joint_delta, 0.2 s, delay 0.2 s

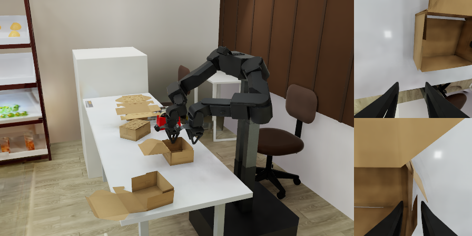R joints -58 -3 86 -73 -75 -75 72, 430 68 64, 1 1 -100, -1 -100 -1, 26. L joints 58 -59 -72 106 96 44 -70, 394 281 151, 0 -24 -97, 3 -97 24, 38. Camera 989 1686 827, -32 -88 -34, -94 34 0

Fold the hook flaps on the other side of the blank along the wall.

R495498504508499504505474 L501501501508498496499501
